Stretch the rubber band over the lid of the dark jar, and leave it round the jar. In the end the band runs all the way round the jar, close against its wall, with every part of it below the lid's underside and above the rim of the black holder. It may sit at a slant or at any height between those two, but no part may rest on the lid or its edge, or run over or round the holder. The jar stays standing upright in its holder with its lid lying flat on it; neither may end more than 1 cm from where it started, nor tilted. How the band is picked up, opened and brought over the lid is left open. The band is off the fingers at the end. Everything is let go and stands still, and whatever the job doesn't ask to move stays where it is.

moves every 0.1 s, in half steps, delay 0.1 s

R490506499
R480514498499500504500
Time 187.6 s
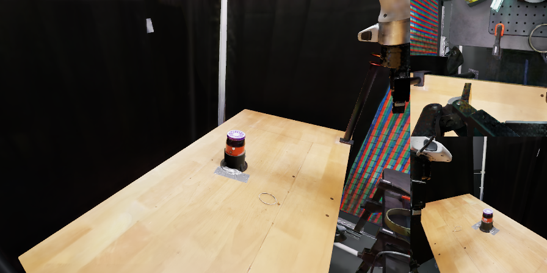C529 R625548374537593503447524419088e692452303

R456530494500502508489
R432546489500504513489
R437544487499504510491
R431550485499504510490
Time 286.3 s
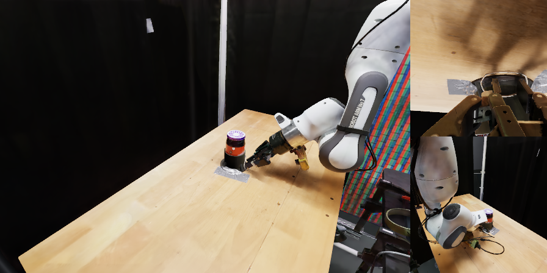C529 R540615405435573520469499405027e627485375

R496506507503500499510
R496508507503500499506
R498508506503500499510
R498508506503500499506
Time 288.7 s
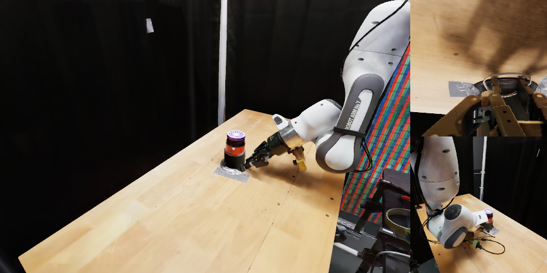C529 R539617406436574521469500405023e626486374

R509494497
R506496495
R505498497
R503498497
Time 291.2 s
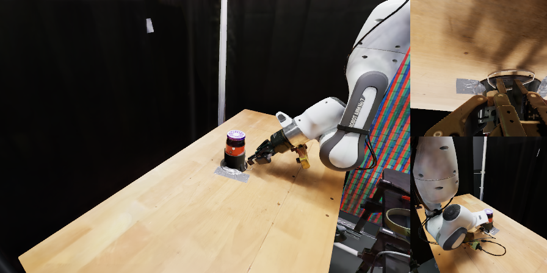C529 R542615408435573522468500405017e628484375

R509484484
R508486488
R507488492
R504494495
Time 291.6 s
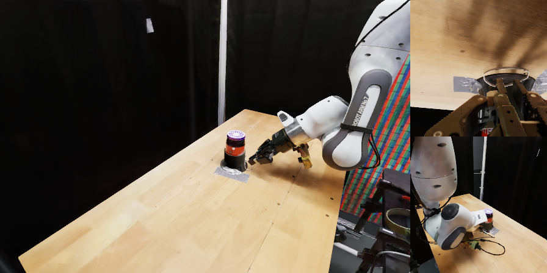C529 R543614406435573521469500405017e629483374

hold
hold
R497504501
R497504501
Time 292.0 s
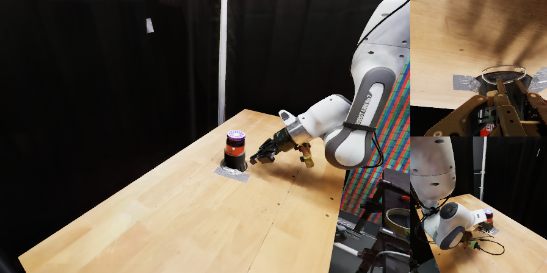C529 R543613405435573521469500405017e629482374

R497504503
R497504503
R497504503
R497504503
R497504503
R497504503
R497504503
R497504503
R497504503
R497504503
R497504501
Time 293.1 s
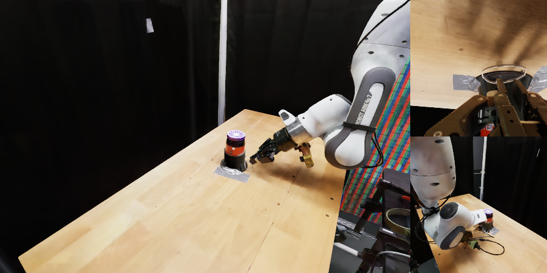C529 R543612406435573521469499405017e629482374

R499504502
hold
hold
hold
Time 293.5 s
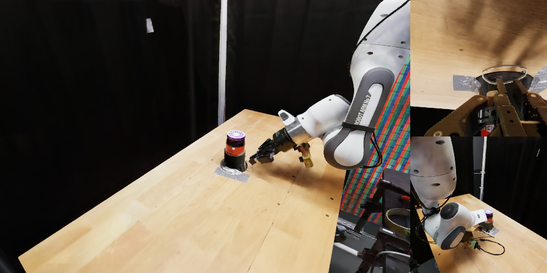C529 R543613406435573521469499405016e629482374

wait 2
R500500500501500498500
R500500500499500496500
R500500500497500489500
R498496499496500486500
R497490497495500482500
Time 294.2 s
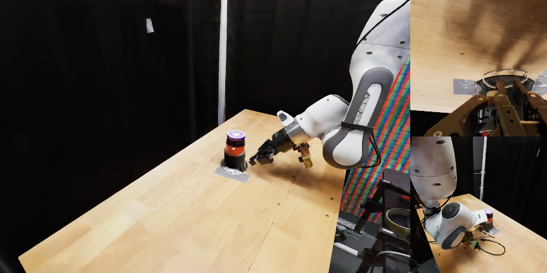C529 R543615406437575520469499405016e629482374

R495484494494500479500
R494482492493502475494
R495480490493502475494
R495480490493502475493
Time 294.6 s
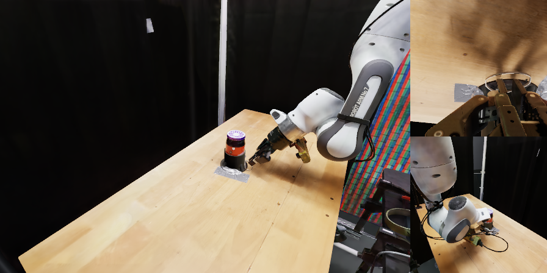C529 R543615407446582517469500405013e630479372

R497482489491502474500
R497488489493502477500
R497490491491502481500
R497496491494502486500
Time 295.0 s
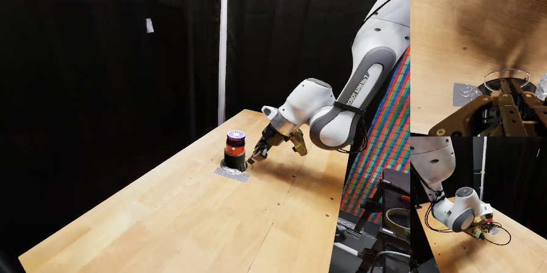C529 R542615407457589514470500405008e631475368

R497502491495502490500
R497506491496504492500
R495510488497504495500
R493512487
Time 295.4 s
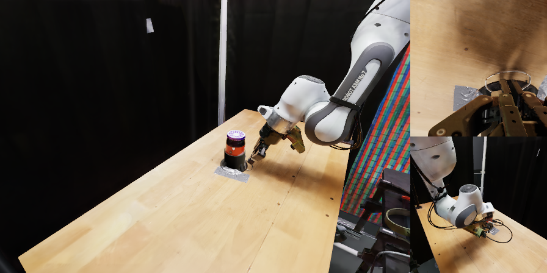C529 R542615407462592512470500405008e631475368

R493514489
R496514492
R497514495
R500512494
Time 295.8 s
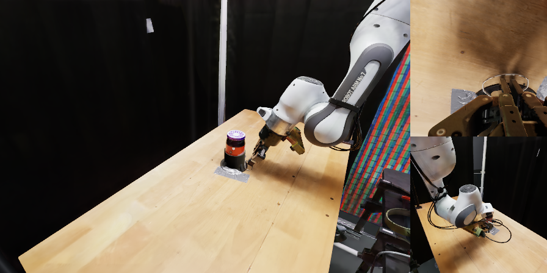C529 R543616406463592512469500405008e630475367

R502510492
R507508490
R512506487
R518504483
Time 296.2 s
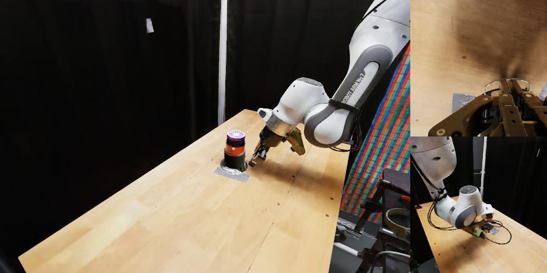C529 R544618406464592512469500405008e630475368

R523502480
R527500479
R532498477
R535496475
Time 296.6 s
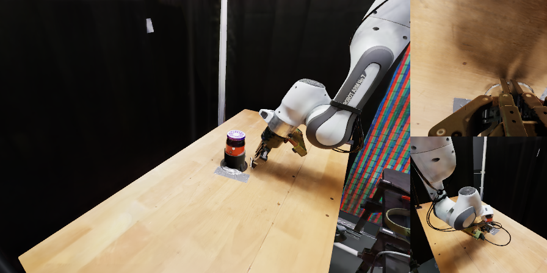C529 R545618406463592512469500405008e630475368

R537492476498500499500
R536484478499500497500
R531478480497500495500
R524472482497498491500
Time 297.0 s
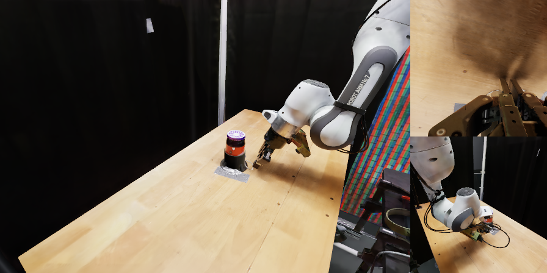C529 R548618405464592512468500405008e631474367

R517466485495498488500
R512466489495498484500
R508468494493498481500
R504474499492498479500
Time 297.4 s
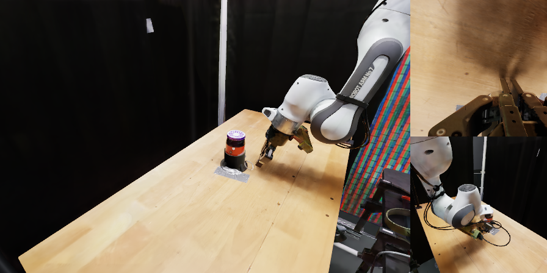C529 R550616405470595510468500405008e633472366

R501478503492500479500
R499484504491500476506
R497486503491500476506
R493486502488500477506
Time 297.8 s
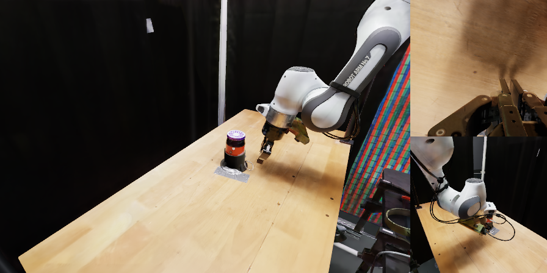C529 R552614407484598507468501405014e634470365

R490488499488498477500
R487492496488498479500
R485498493489498482500
R482504490490498486500
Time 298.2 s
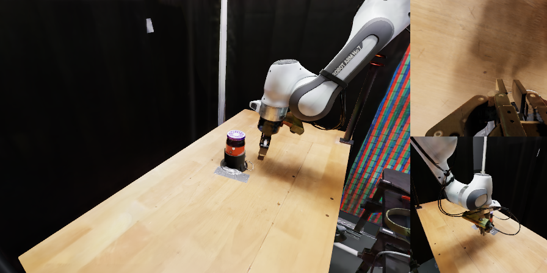C529 R553612410495600504467502406015e634470365

R483508488490498491500
R483510486491498495500
R484510484492498500500
R485508483494498500500
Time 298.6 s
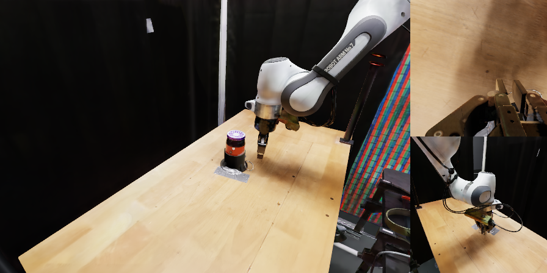C529 R553611411501600502467502406015e632472365

R486506483493496502500
R487506481495496503500
R488504484
R491504489
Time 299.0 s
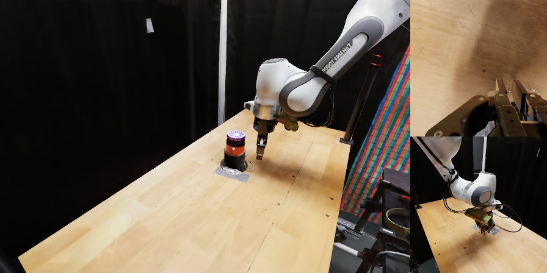C529 R552612409500600500468501405015e632472366

R495502496
hold
R501500504
R501500504
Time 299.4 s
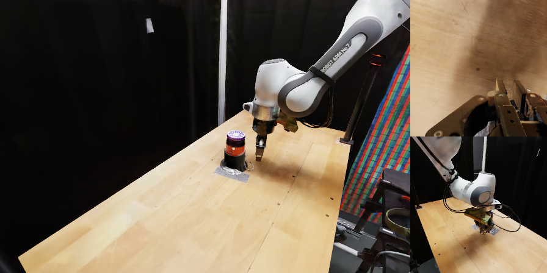C529 R551612408500600499469499405015e631473365

R501500504
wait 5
R498500499
R496500499501500504500
R493500496503500509500
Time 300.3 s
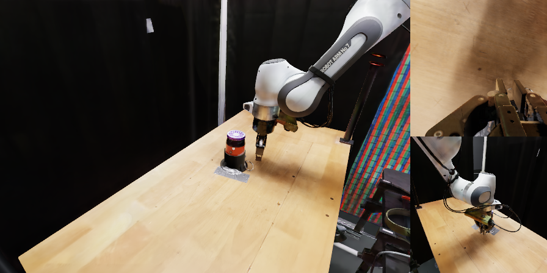C529 R551612408500600500469500405015e631473366

R492502491505500516500
R494502486506500521500
R498502480507500523500
R500498479509500526495
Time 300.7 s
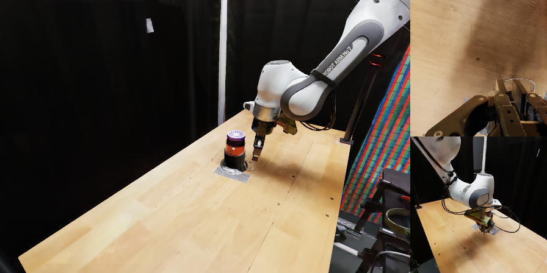C529 R547613409491600503469500405015e631473366

R501494477509500526495
R501492475509500526494
R503488476509500526500
R502490480509500524500
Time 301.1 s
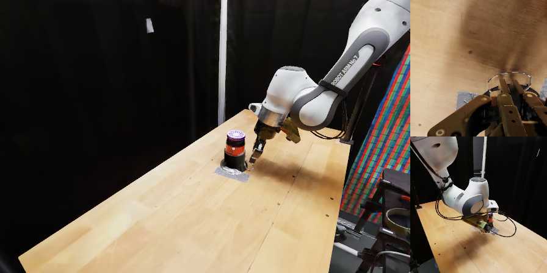C529 R544614407477597507469499405009e632473366

R503492482509500519500
R502496488506500514500
R497502491505500510500
R494508492504500508500
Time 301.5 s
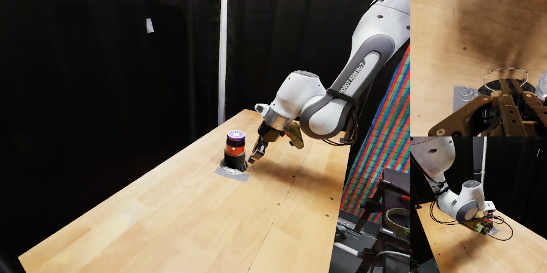C529 R543614406466594510468499405008e632473367

R492514491503498505500
R495518490
R497518491
R498516493
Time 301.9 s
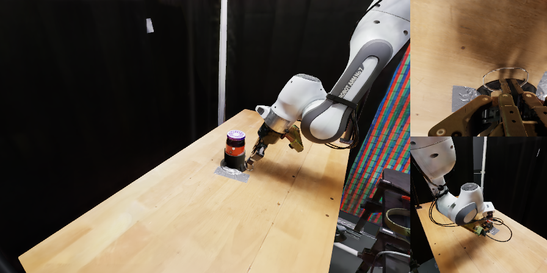C529 R542615406464592511468499405008e631474367

R498514493
R495512494
R495510494
R495506496
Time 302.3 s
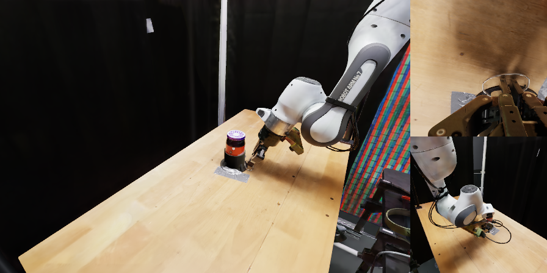C529 R542617406464592511469499405008e630475368

R495504496
R495502496
R495502496
R495502494
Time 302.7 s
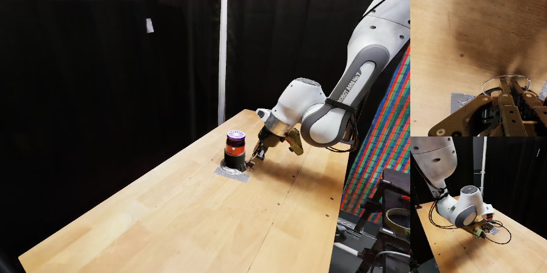C529 R542618406464592511469499405008e629476368

R495502494
R495502496
hold
hold
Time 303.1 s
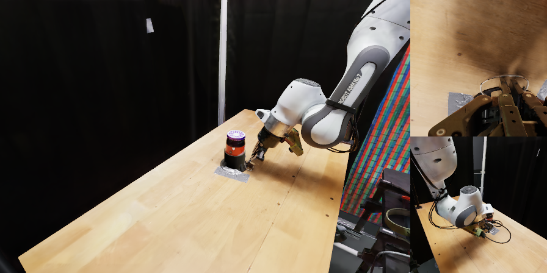C529 R542618406464592511470500405008e629476368

hold
hold
hold
hold
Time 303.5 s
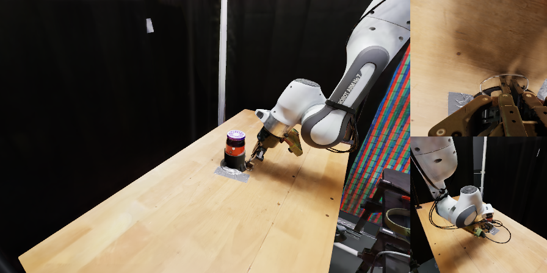C529 R541618406463592511469500405008e629476368

R503500499
R503502499
hold
R503504499
R503502499
R503502499
R507502498
R509502497
R514502494
R519502491
R524502491
R529500488
R533500487
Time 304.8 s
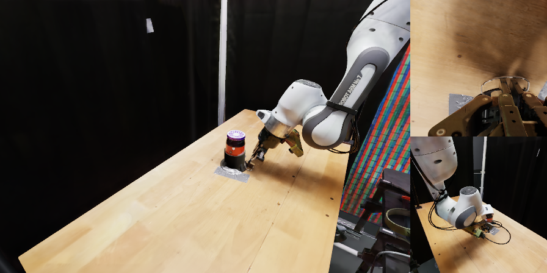C529 R542618406463592512469500405008e629476368

R538502485
R543502484
R548502481
R545502483
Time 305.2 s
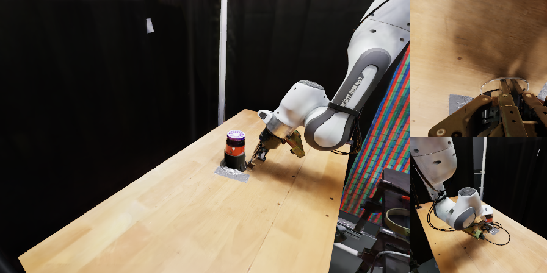C529 R543618405461591512469500405008e629476368

R550502482
R552502481
R552502481
R552502481
